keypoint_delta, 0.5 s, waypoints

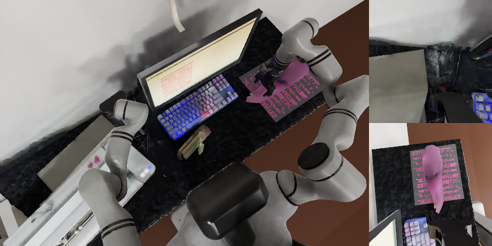R 313 821 411, -1 100 0, 45 0 -89, 63. L -207 896 262, -16 98 14, 76 4 64, 49. Camera 934, 0 95 30, 100 0 0

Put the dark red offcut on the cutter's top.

R500500500497500504502500496 L496518501504501502497500497
